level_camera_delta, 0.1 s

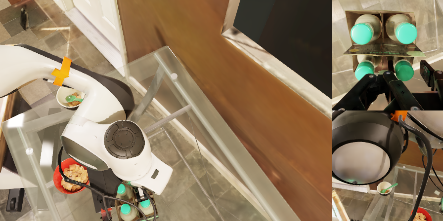R -77 809 190, -3 100 1, -30 -2 95, 44. Camera 971, 0 89 45, 100 0 0

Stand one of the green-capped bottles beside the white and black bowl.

R505504497499500497499
